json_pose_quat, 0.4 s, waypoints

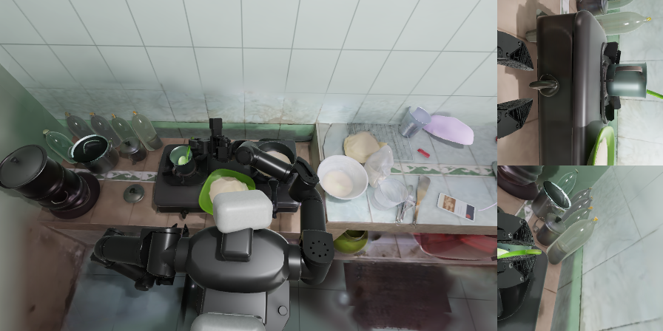R 548 271 361, 50 71 -51, 51 -71 -49, 11. L 207 320 109, 97 0 -26, 0 -100 0, 38. Camera -128 -41 1395, 47 3 -88, 6 -100 0
{"right": {"position": [0.548, 0.271, 0.361], "rotation": [0.350, -0.854, -0.151, -0.353], "gripper": 0.011}, "left": {"position": [0.207, 0.320, 0.109], "rotation": [0.001, 0.794, 0.001, 0.608], "gripper": 0.038}}

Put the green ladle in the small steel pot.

{"right": {"position": [0.548, 0.271, 0.355], "rotation": [0.349, -0.856, -0.151, -0.351], "gripper": 0.000}}
